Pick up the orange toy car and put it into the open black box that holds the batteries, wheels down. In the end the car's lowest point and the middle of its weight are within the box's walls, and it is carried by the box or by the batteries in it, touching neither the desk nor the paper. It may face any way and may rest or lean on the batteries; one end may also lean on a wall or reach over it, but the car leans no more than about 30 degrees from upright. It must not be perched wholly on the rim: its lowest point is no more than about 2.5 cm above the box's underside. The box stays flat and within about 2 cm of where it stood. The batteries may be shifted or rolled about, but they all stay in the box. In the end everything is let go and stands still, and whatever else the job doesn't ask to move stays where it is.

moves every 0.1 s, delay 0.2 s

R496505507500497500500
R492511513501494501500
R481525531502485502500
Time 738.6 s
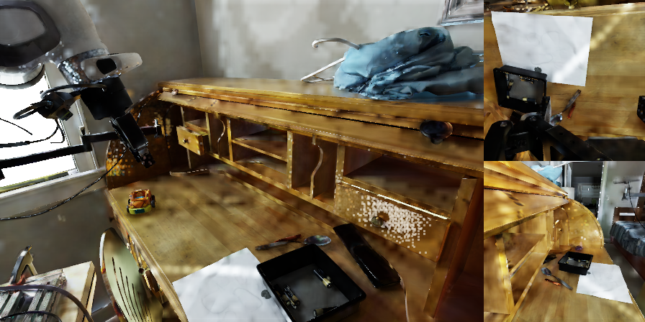C522 R449549373532595499447519582083e339463296

R472537546503478503500
R463546557504472504500
R460551562504470505500
R459552565504469506500
R459553566504469506500
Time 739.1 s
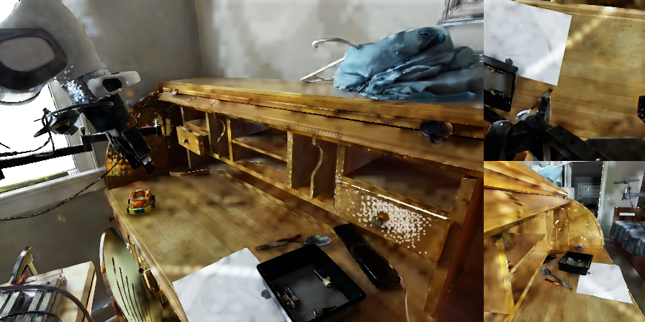C522 R443557383531595506433518572083e345460295

R459553567504469506500
R459553568504469507500
R458552570504469507500
R459550573503469507500
R459549576503469507500
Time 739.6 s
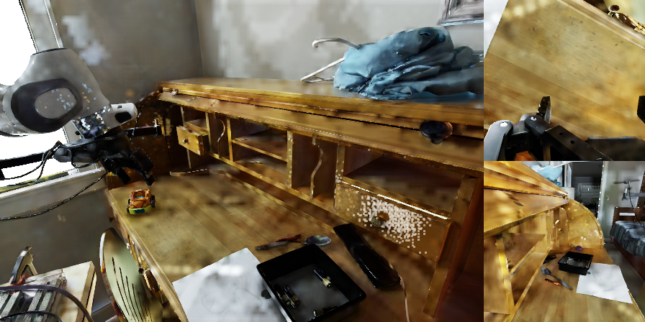C522 R426577406521595522408512538083e366452308

R459548578503468507500
R460548579504468506500
R460547580504468506500
R464542573504472505500
R468537566504475505500
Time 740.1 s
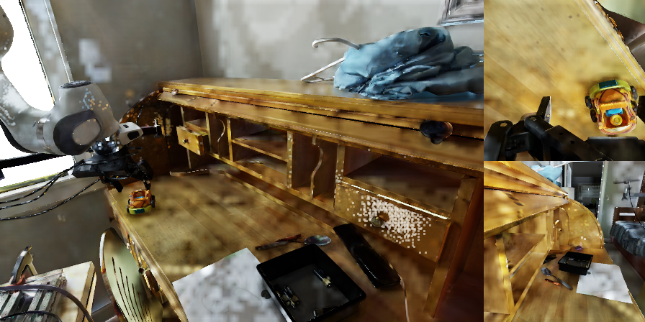C522 R410593430504595530400505500083e387454331

R478526552503481504500
R485518540503486502500
R493508527503491501500
R498502518502495500500
R500499512502497499500
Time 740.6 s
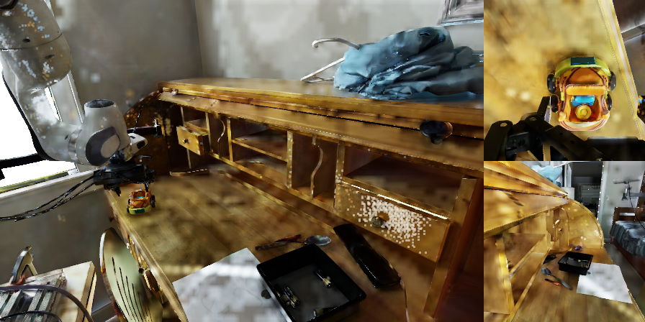C522 R399605447491595531403499475083e401463349

R501497509
R501497507
R501497507
R501498506
R501499504
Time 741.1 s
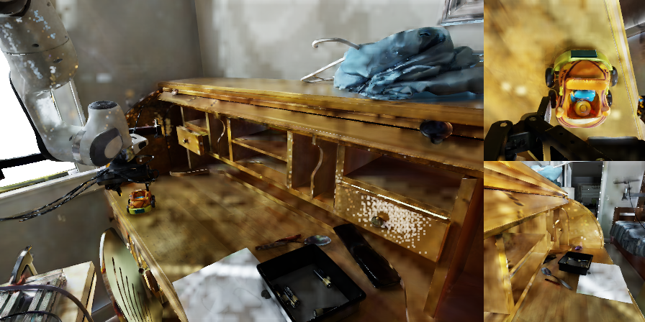C522 R398605449490594532404499472083e403465351

R502500502
R502501501
hold
hold
hold
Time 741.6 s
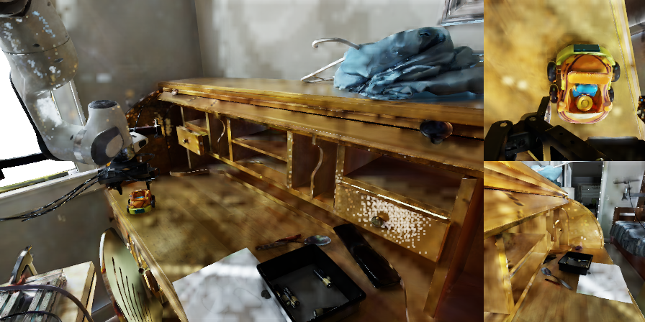C522 R398605450491594533404500471083e403465352

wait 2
R500512505
R500525510500501500500
R498534513
R496539515
R496533513
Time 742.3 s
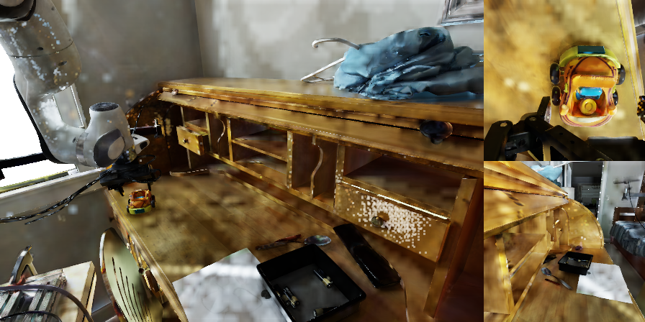C522 R399608451491594533404502471083e403467354

R497527512500502502500
R498517510500503502500
R499510508500503501500
R499502503500503501460
R498496499500502501460
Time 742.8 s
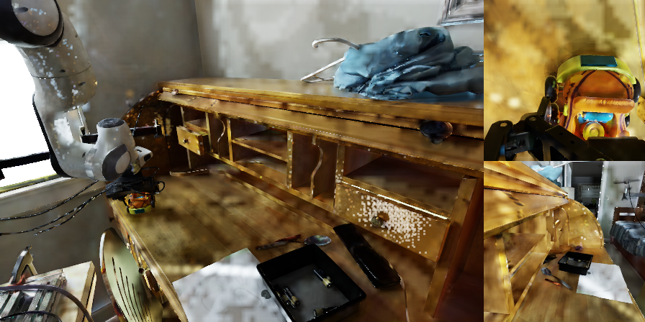C522 R398618454490594532405501470083e404474363

R498495497500502501460
R499498493498502501460
R500500492498502501460
R500500492498502501460
R500500492498502501460
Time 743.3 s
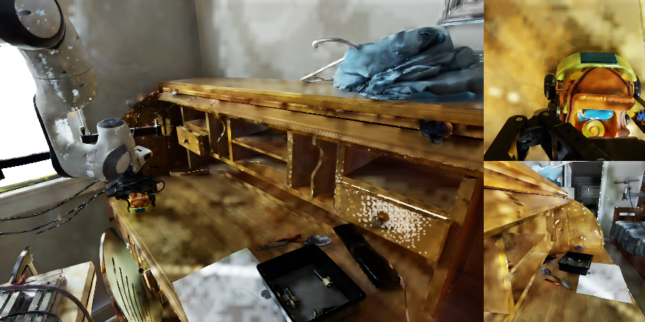C522 R398618457491594534404501470066e404475364

R500500492498502501490
R500500492498502501490
R500500492
R500500492
R500500494
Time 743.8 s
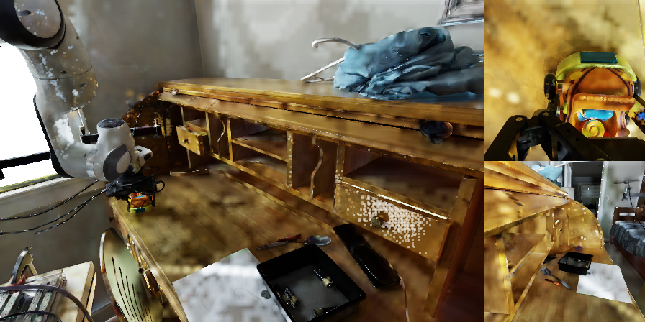C522 R398618456491594534404501472066e404475364

R499500494
R499500495
R499500496
R498500498
hold
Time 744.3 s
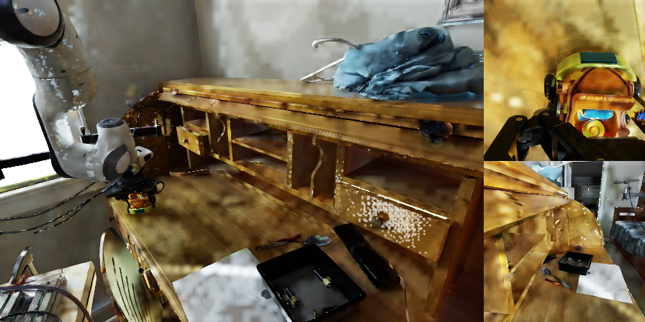C522 R398618455491594533404500472066e404474363

R498500501
R498500501
R498500501
R500492498
R501483494
R514465483500503500490
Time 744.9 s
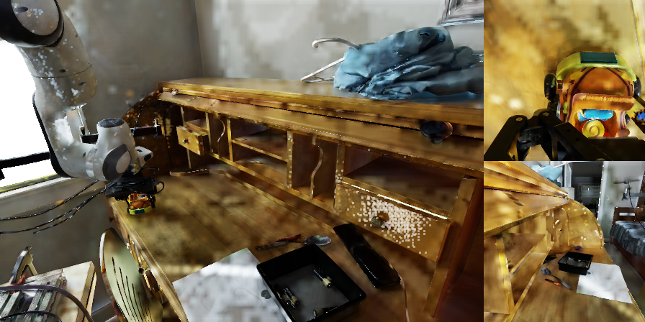C522 R398618454491594532404500472066e405474363

R528448475501506499490
R547439465502512498490
R560438456503517497490
R567447449502519496490
R570456446502519496490
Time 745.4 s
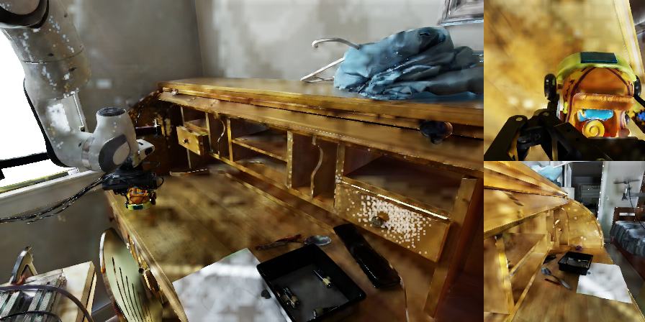C522 R404608447490594531402497479066e406467352

R571464446502519496490
R573469447502519496490
R574474448502520495490
R575477450501520495490
R575479451501519495490
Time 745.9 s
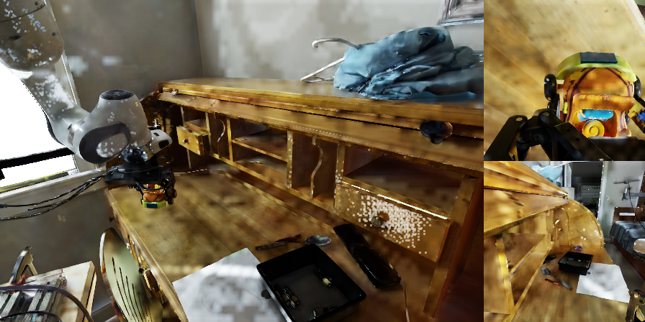C522 R428597427498594533400496504066e401456333

R575480453502519495490
R576482453502519495490
R577484453502520496490
R578487452502520496490
R578489453503520496490
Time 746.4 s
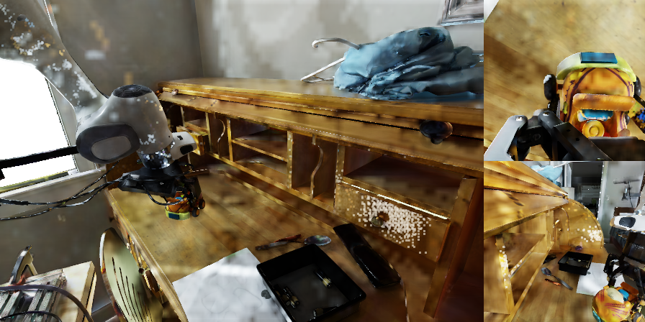C522 R454594406508595531404499529066e395454328

R579490454503520496490
R581492456503520496490
R584495458503520496490
R585499459503521497490
R586503460504521497490
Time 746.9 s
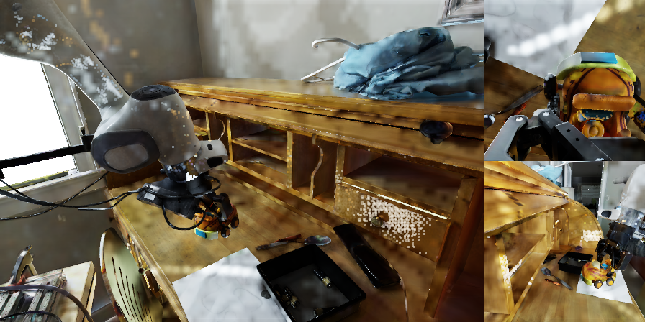C522 R475594386516595527413500550066e399454324

R587507460504521496490
R588511459504520496490
R588514459504519496490
R581515465503513496490
R574516472503508495490
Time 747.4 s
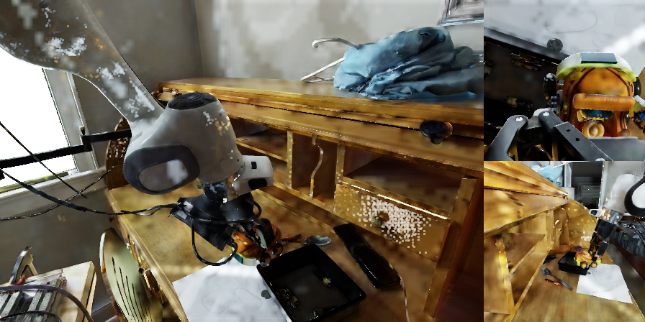C522 R500596366522595522429500570066e411457319

R560512483503504495490
R548509490502502495490
R537504496502500495490
R530499499501499495490
R525496500501499495490
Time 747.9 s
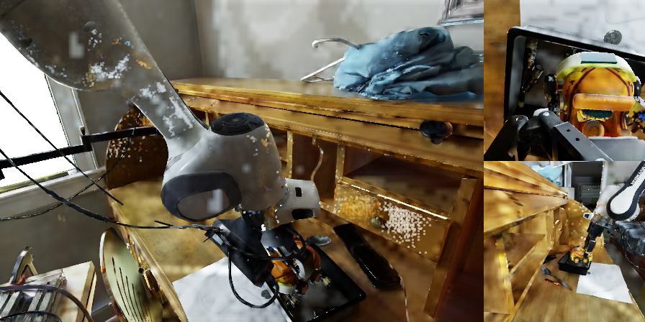C522 R518603354524595521438499578066e425464314

R523495500501499495490
R521494500500499495490
R521495500500499495490
R518496500500500496490
R513499500500500497490
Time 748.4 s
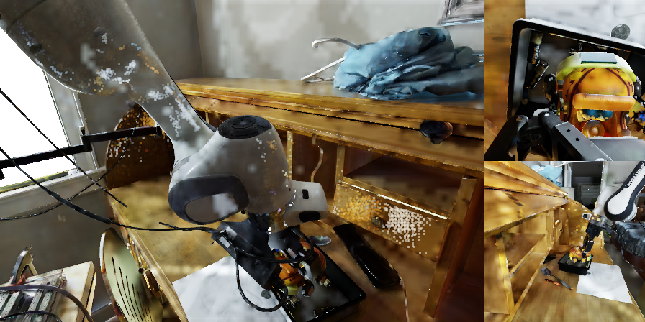C522 R521603354525595521437499578066e427465314

R507501500
R502501501
hold
R498499502
R499498501
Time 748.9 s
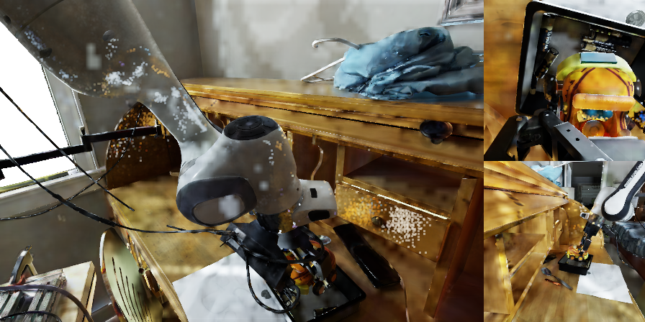C522 R525602353528594522437501578066e429466314

R499498500
R499498499
R499498499
R499498499
R499498499
R499498499
R499498499
R499498500
R498498500
R498499500
R498500500
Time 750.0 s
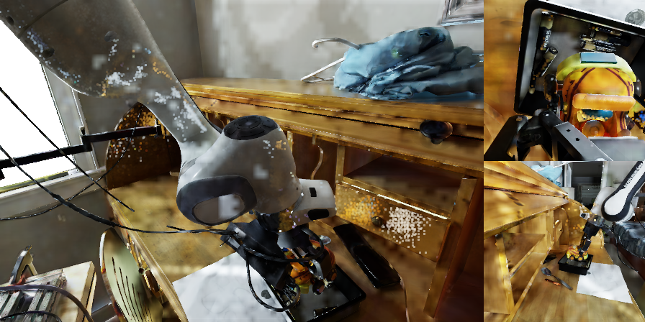C522 R525602354528594521437501577066e429466314

R498500500
R497501500
R499510499
R500520499
R500529499
R502536500
R504535501
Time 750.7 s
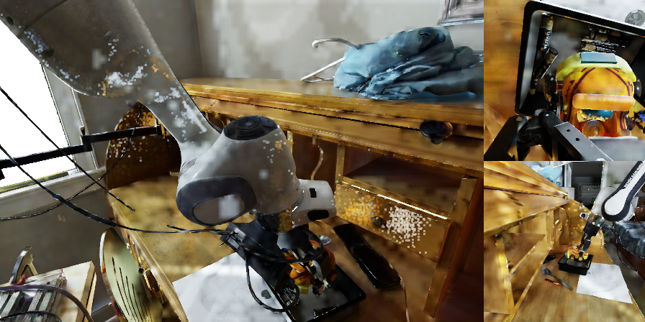C522 R525603353527594521437501578066e429467314

R505532502
R507525502
R508519503
R507513502
R506508502
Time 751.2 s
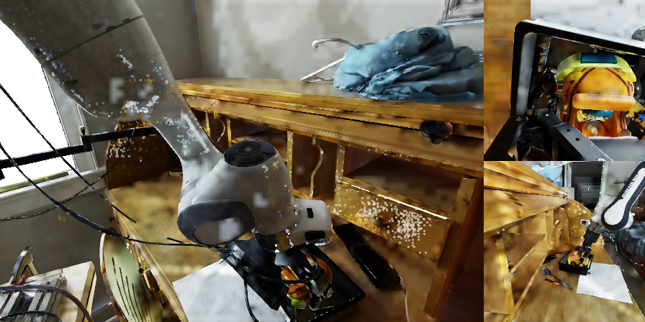C522 R524612353527594521437501578066e434471314

R506506502
R506506502
R506506502
R506506502
R505506502
R505505502
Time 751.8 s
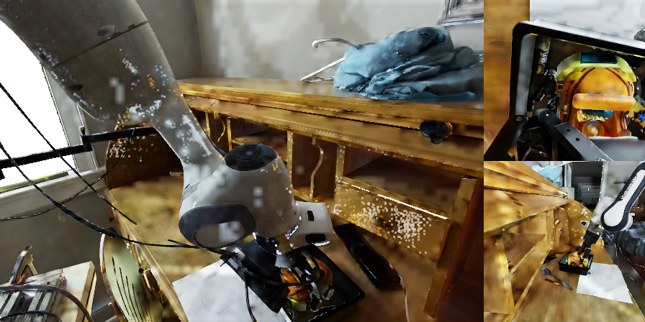C522 R524613353527594521437501578066e435472314

R503504501
R502502500
hold
hold
R499501499
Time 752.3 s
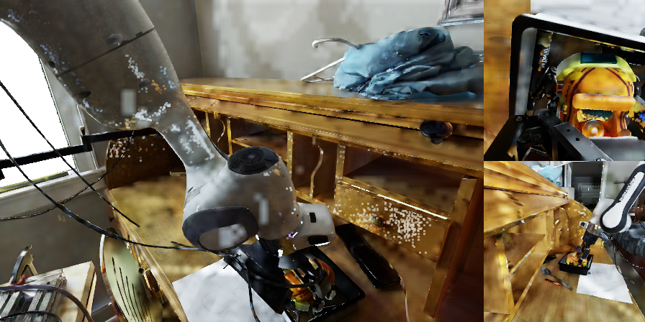C522 R526614353528594521437501578066e436473314

R499501499
R499501499
R499501499
R499501499
R499501499
R499501499
R499501499
R499501499
R499501499
R499502500500500500517
R499503500500500500517
R499504500500500500517
R499503500500500500512
hold
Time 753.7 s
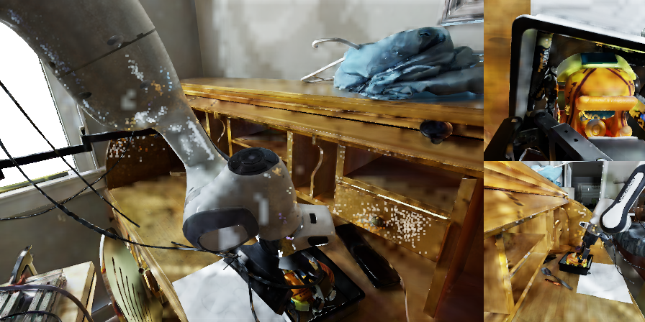C522 R525615353528594521437501578076e437473314

R501497502
R500491501
R498485500
R494473497
R490461494
R484450490
R476444486
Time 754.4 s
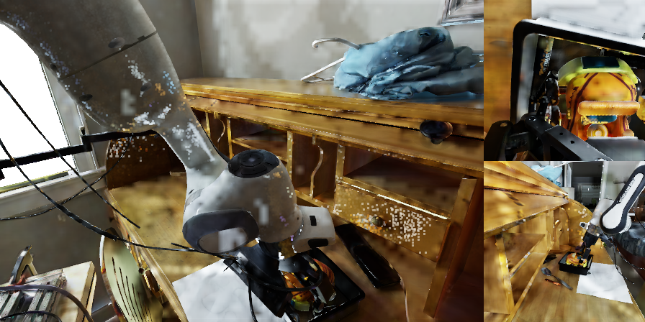C522 R526614353528594521437501578083e436473314

R470445483
R465449481
R466461484
R469471486
R475482491
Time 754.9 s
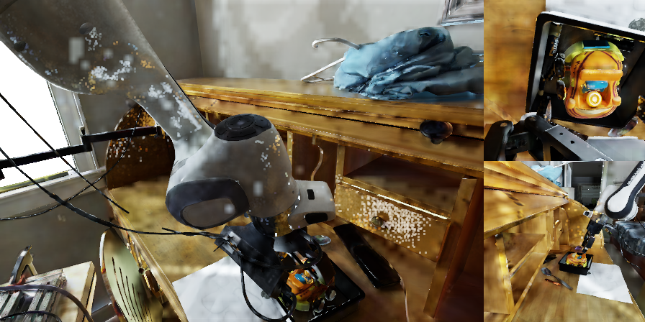C522 R523599349529593522437501578083e426464311

R480489494
R484492497
R487493498
R488492498
R489492498
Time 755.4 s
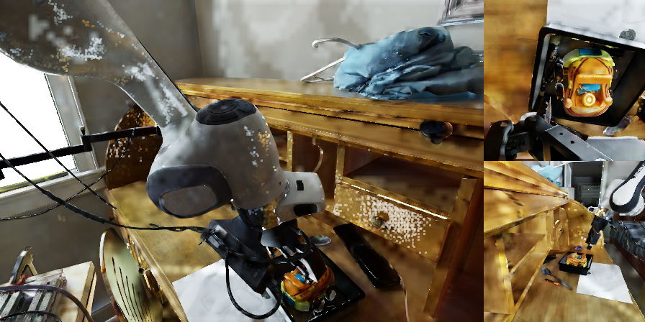C522 R519595347529593522437501578083e419460311

R490492498
R493494498
R496496499
R498499499
hold
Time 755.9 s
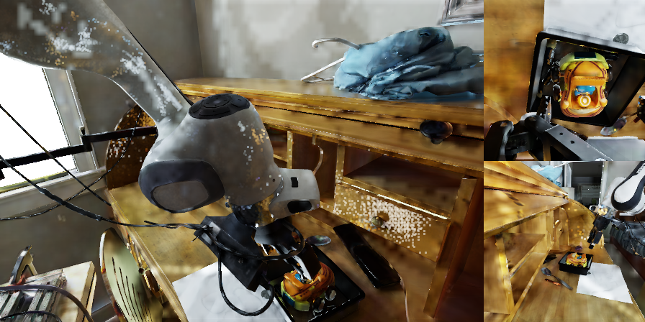C522 R516593346528594521437501578083e416459311

R502502500
R503502501
R503502501
R503501502
R503501502
R503501502
R503501501
R503501501
R503501502
R503501502
R503501501
R502501501
